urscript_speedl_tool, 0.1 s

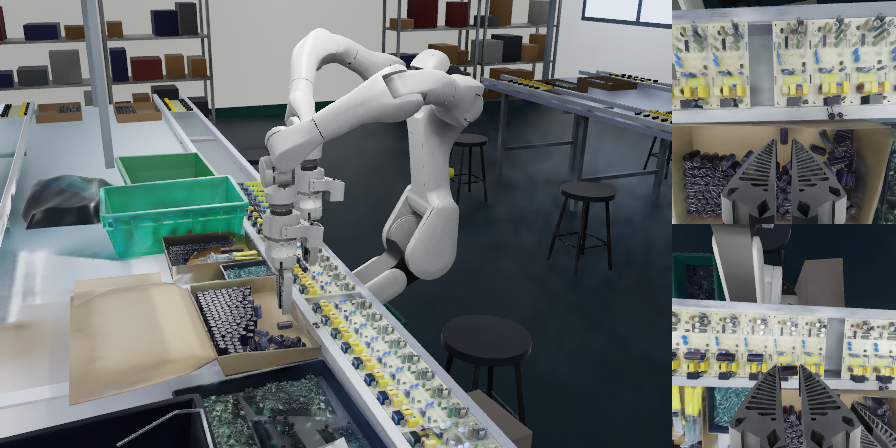R -70 708 1683, 0 100 -5, 40 -5 -92, 34. L -124 755 1498, 0 100 0, 32 1 -95, 26. Camera 826, 0 34 94, 100 0 0

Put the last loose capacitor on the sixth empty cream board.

speedl(in_tool([0.019, -0.004, 0.035, 0.01, -0.07, 0.02]), a=5) # right
rq_move(192) # right
speedl(in_tool([0.003, 0.004, 0.045, 0.00, 0.00, 0.00]), a=5) # left
rq_move(198) # left
